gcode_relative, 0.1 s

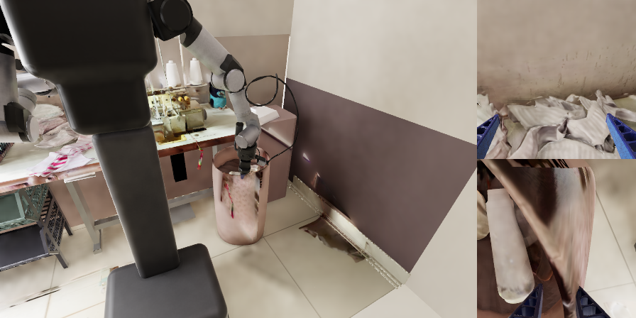R 78 -496 -204, 26 -8 -96, -89 38 -27, 29. L 442 215 229, 95 -15 -27, -15 -99 2, 103. Camera -855 -107 520, 79 -31 -52, -36 -93 0

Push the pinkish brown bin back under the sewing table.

T1 G91 G1 X0.8 Y-0.4 Z0.1 A0.0 B0.0 C0.0 S26.9
